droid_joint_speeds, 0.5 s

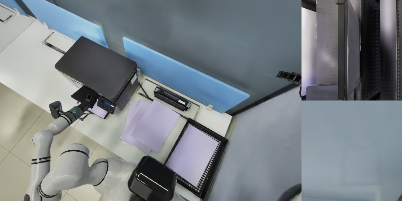R joints 122 56 -85 1 -144 -98 170, 526 -232 604, 62 9 -78, 13 -99 -1, 62. L joints 49 -99 -118 -116 -97 51 142, 253 443 232, 86 1 -50, 50 1 86, 0. Camera 132 38 1003, 29 16 -94, 49 -87 0

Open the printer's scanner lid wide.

[0.00, 0.00, 0.00, 0.00, 0.00, 0.00, 0.00, 0.00, -0.03, 0.01, 0.01, 0.00, 0.03, -0.02, -0.04, 1.00]
